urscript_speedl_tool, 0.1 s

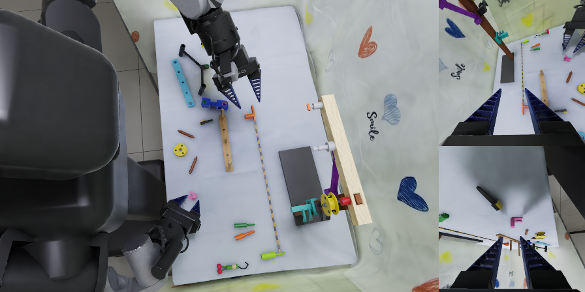R -92 909 75, 27 81 53, -90 2 43, 39. L 77 689 318, 42 63 -66, -89 42 -17, 54. Camera 970, 0 96 27, 100 0 0

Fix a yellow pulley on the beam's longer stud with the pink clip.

speedl(in_tool([-0.006, 0.006, 0.000, 0.00, 0.00, 0.00]), a=5) # right
rq_move(157) # right
speedl(in_tool([-0.233, 0.036, -0.026, 0.24, -0.19, -0.81]), a=5) # left
rq_move(107) # left
